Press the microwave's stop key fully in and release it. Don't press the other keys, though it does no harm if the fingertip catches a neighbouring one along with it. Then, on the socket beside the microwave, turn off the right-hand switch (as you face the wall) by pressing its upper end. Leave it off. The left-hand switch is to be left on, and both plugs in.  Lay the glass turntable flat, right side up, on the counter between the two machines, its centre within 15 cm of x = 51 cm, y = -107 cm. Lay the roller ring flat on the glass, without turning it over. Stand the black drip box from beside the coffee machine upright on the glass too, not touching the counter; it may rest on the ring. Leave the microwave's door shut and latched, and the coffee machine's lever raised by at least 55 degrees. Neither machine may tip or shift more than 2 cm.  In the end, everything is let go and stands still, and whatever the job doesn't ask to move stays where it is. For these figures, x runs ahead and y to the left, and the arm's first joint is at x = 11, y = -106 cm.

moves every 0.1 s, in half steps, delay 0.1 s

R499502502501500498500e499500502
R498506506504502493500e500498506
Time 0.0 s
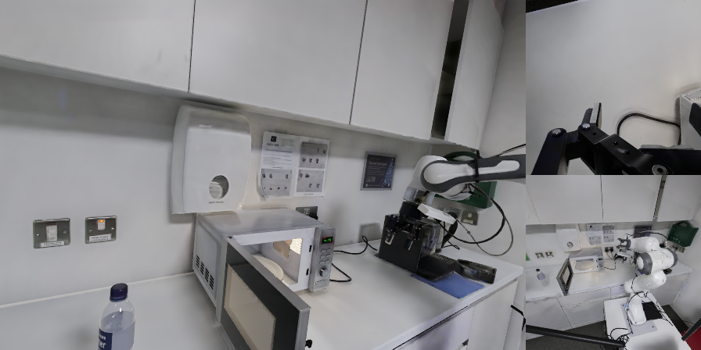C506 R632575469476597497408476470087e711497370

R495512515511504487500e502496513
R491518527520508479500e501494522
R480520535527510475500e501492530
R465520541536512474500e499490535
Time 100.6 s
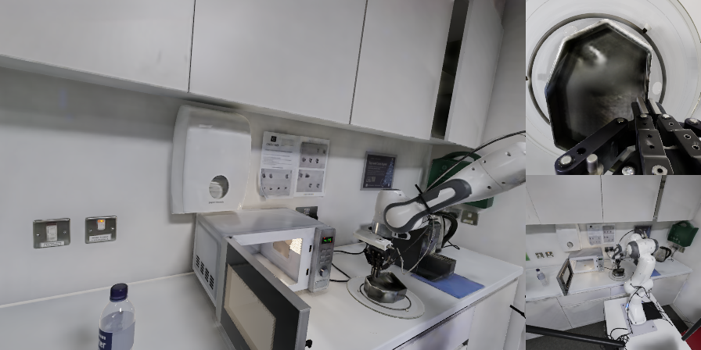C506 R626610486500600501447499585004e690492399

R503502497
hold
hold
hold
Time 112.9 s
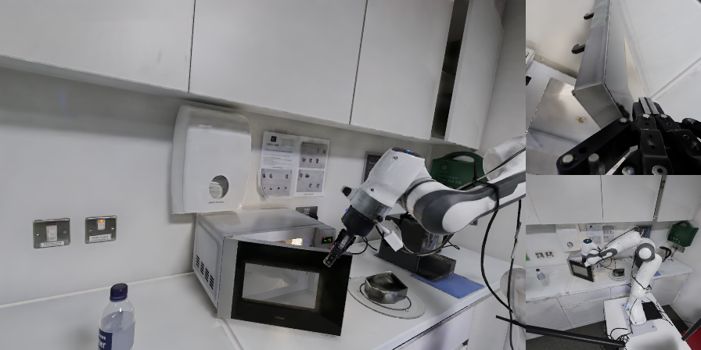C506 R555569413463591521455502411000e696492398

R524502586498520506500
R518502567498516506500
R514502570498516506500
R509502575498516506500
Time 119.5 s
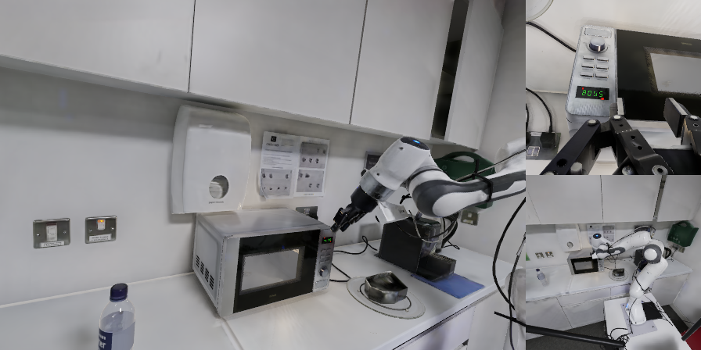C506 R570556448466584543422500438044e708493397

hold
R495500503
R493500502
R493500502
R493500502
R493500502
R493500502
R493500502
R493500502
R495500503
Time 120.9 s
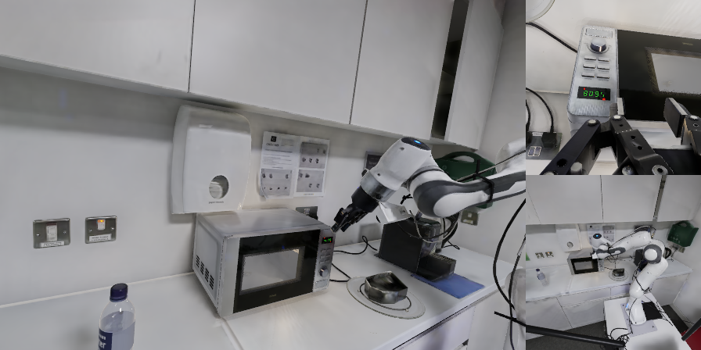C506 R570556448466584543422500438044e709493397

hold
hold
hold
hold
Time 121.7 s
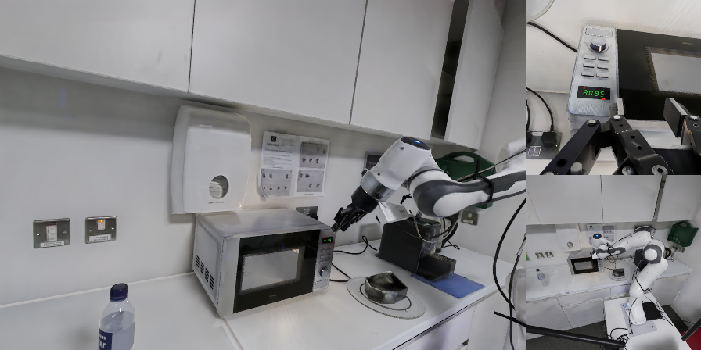C506 R570556448466584543422500438044e709493397

hold
hold
hold
hold
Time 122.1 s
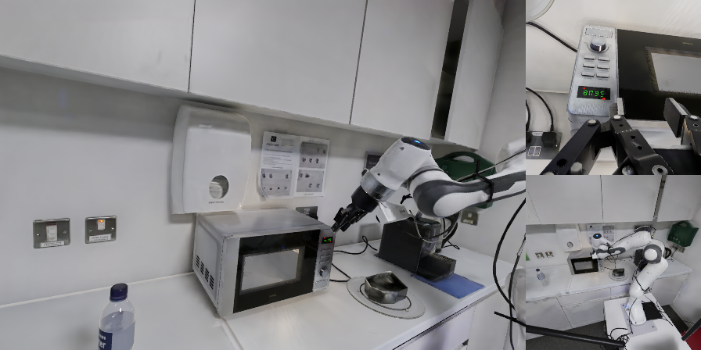C506 R570556448466584543422500438044e709493397

done
